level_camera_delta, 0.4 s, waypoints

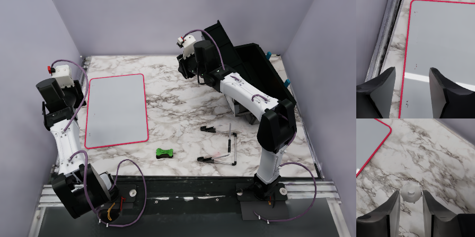R 20 698 663, -55 41 73, 77 -9 63, 23. L -404 714 529, -18 43 89, 98 1 19, 42. Camera 946, 0 86 51, 100 0 0

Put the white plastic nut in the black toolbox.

R614366552538520509477 L500500500500500500501
